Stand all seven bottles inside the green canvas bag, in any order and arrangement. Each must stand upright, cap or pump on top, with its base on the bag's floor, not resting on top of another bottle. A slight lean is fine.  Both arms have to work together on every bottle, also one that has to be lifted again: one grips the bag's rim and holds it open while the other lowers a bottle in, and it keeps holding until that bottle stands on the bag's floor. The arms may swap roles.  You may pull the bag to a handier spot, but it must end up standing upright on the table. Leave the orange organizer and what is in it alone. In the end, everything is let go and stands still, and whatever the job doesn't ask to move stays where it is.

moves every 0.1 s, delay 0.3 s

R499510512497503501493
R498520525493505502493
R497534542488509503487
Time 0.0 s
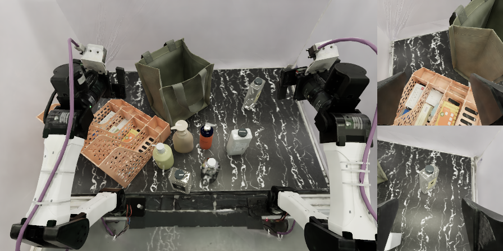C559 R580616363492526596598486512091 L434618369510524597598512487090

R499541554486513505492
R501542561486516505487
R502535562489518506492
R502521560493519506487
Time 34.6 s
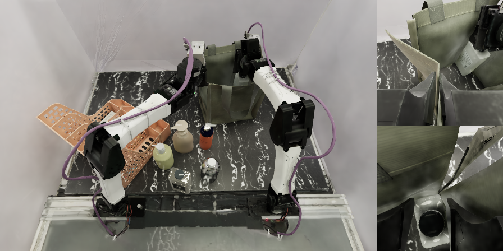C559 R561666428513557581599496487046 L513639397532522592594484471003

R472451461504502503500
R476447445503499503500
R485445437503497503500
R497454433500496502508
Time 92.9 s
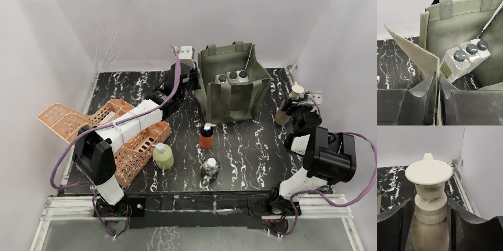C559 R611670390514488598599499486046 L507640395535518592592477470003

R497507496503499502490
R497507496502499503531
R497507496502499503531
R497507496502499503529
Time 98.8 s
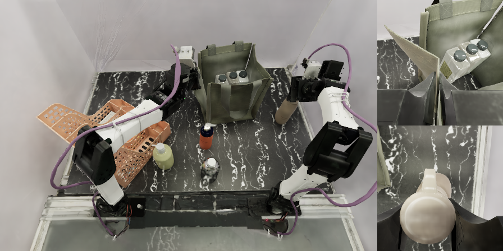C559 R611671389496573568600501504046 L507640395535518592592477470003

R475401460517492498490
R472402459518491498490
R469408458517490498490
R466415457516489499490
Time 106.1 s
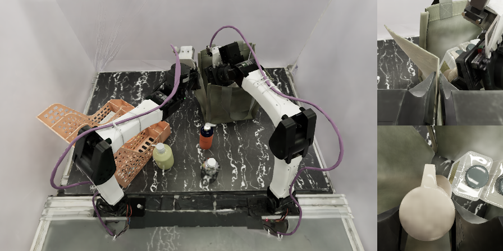C559 R525663400466572560587499550047 L507640395535518592592477470003

R495507524504500503490
R498513520503500502490
R500519515503500502490
R502525512
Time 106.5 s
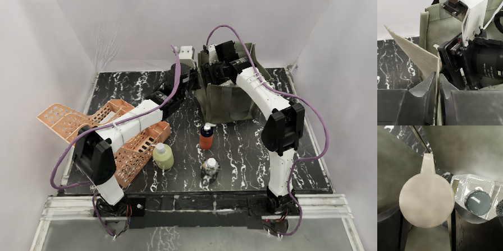C559 R521667408464571561586500551046 L507640395535518592592477470003

R504523509
R505518504
R504510503
R504509502
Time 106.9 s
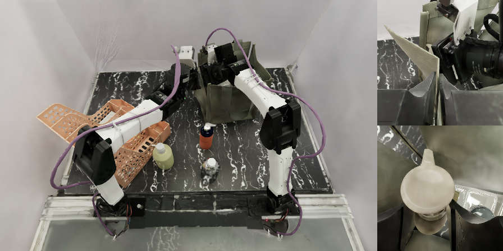C559 R520670412462568563586501551046 L507640395535518592592477470003

R505509502
R504509502
R505509501
R505508500
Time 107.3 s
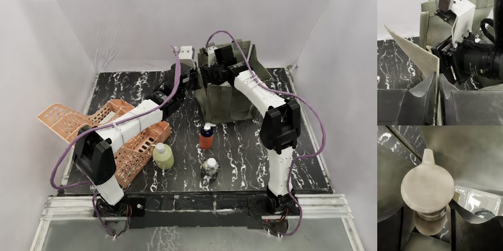C559 R520672412462567563586501551046 L507640395535518592592477470003

R505508499
R504507498498501498490
R505507498498501498490
R505507498497501498490
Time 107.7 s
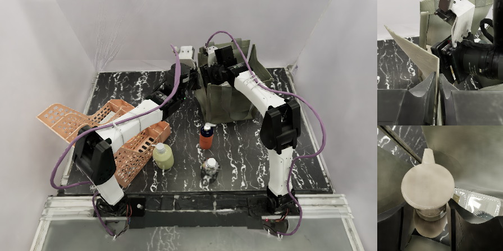C559 R520672413461566564586501552046 L507640395535518592592477470003

R504507498497501498490
R504507497497501498490
R504507497497501498490
R504506497498501498490
R504506497498501498490
R504506498498501498490
R504506498498501498490
R504506498498501498490
R504506498498501498490
R504506498498501498490
R504506498498500498490
R503506498498500498490
R503505498498500498490
R506504491
R508503485
R511502479
R513502473497500498490
R514502469496500497490 L499502499
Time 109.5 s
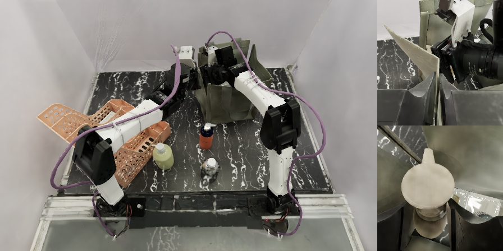C559 R520672413460566564586501552046 L507640395535518592592477470003

R515502467495500497490
R515504465495500497490
R514507465494500497490
R512508465494500498490
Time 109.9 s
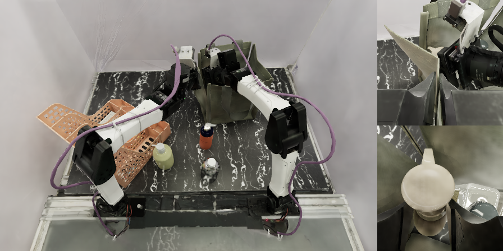C559 R522671410460563566586500551046 L507640395535518592592477470003

R511509466494500498490
R507509472494499499490 L499502499
R503509479494499499490
R499508484495498500490
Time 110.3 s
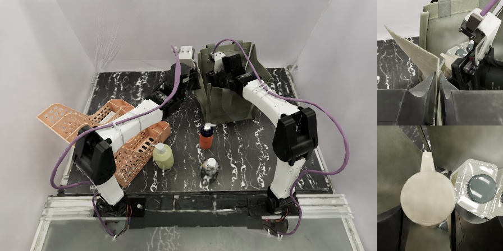C559 R526671403462564567586499550046 L507640395535518592592477470003

R498507486495498500490
R498507486495498500490
R498507486495498500490
R498507486495498500490
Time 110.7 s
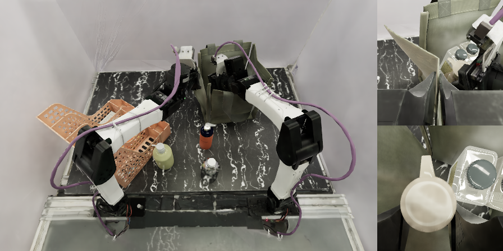C559 R528671401463565567587499550046 L507640395535518592592477470003

R498507487495498500490
R498507488495498500490
R497507489495499500490
R497506490495499500490
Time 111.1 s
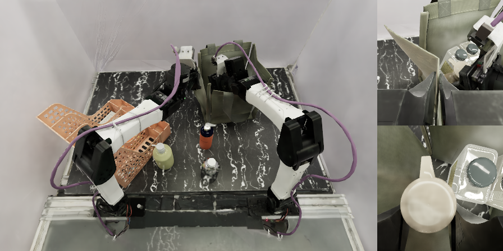C559 R528672400463565567587498550046 L507640395535518592592477470003

R497506491495499500490
R497506491496499500490
R494491493499501502490
R491477495503504503490
R490465493504507504490
R489454493506509504490
R488443493507507504490
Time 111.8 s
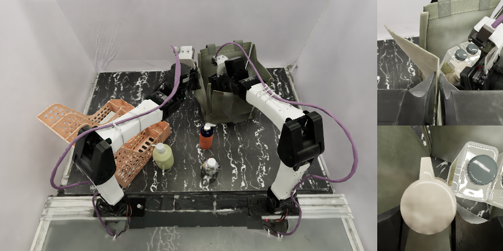C559 R528672399463565566587498550046 L507640395535518592592477470003

R486432494509505505490
R484421496511503507490
R482413497513501509490
R479409501515500510490
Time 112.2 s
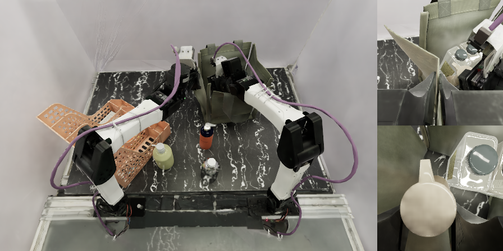C559 R529671397471569567590495544046 L507640395535518592592477470003

R477408504516499511490
R474412515516499512490
R473419526516499513490
R472434541516499513490
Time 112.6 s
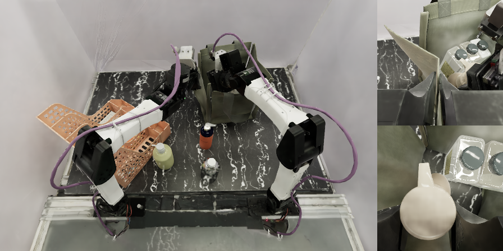C559 R529661395475570567590492542046 L507640395535518592592477470003

R473446547516499513490 L500502499
R476461541516498513490
R481469537518498513490
R484474529519498513490
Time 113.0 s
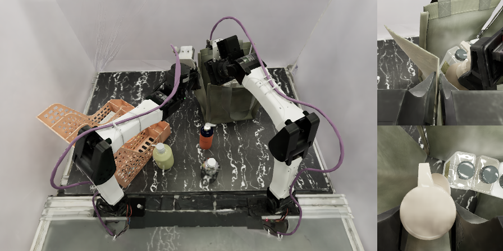C559 R526653399475571566590492542046 L507640395535518592592477470003

R484477528520499513490
R485477528521499513490
R485471529523499514490
R484460532526499515490
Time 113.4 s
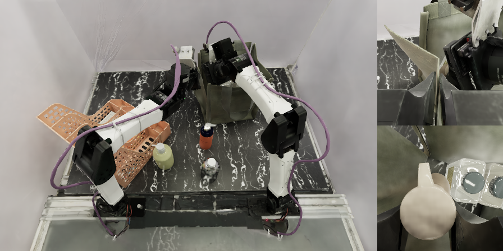C559 R524664403476575562590494543046 L507640395535518592592477470003

R484466532524499514490
R484472531521499512490
R486480529518499511490
R489487525515500509490
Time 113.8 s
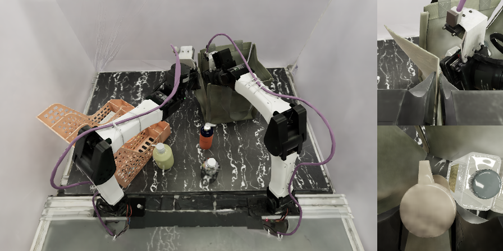C559 R525672403475573563590494543046 L507640395535518592592477470003

R491494521512500508490
R493500518510500507490
R495507515507500506490
R496506512505500505490
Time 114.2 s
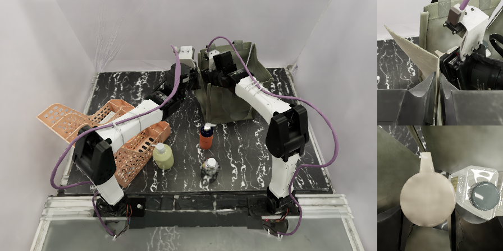C559 R523671407471566569590495543046 L507640395535518592592477470003

R497506510503500504490
R498506507501500503490
R498506506
R498506505
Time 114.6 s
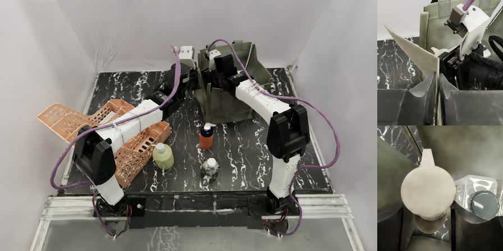C559 R522671409469560573590495543046 L507640395535518592592477470003

R498506505
R499506505
R499506505
R498493505502500503490
R497480504503500504490
R497471502503501504490
R497462499503501505490
R498444496504501506490
R497426495506502507490
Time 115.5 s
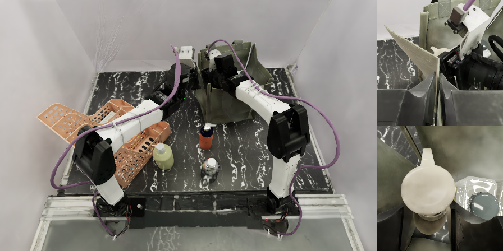C559 R522671410468560574590495543046 L507640395535518592592477470003

R498405496509502509490
R496384500515503513490
R494367503523502516490
R497364502527503518490
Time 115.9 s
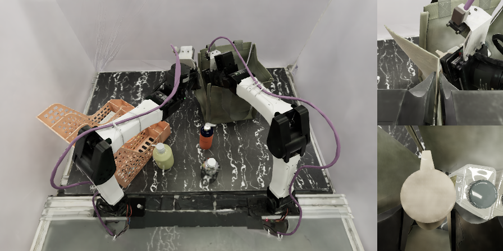C559 R524670405472568568591495542046 L507640395535518592592477470003

R502364498529503518490
R506357495533504519490
R511346491538504520490
R515337488542505521490
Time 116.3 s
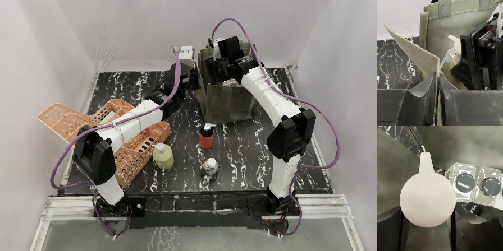C559 R526654404473567569591496540046 L507640395535518592592477470003

R521334483544506521490
R526335480545506520490
R531342474544506519490
R533349466542505518490
